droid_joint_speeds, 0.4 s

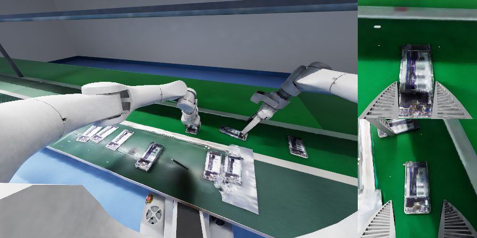R joints -16 -59 -72 -69 21 -35 68, 366 -352 80, 20 32 -92, 85 -53 0, 100. L joints 12 10 88 -57 -110 40 41, 434 -45 17, 48 -14 -87, -30 -96 0, 73. Base. Camera -235 26 572, 81 2 -59, 2 -100 -1

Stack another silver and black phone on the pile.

[0.00, 0.00, 0.00, 0.00, 0.00, 0.00, 0.00, 0.16, -0.06, 0.06, -0.06, -0.13, -0.10, 0.07, 0.14, 0.45, 0.000, 0.000, 0.000]
